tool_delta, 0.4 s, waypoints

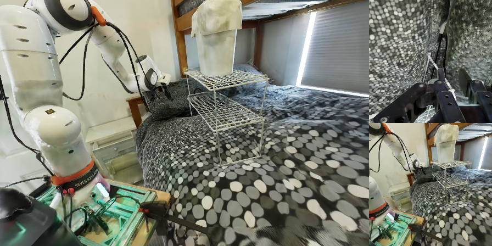R -134 285 1007, 26 81 53, -35 -43 83, 26. Camera 484, -6 44 90, 99 14 0

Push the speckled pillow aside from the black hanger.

R498497636482488512499
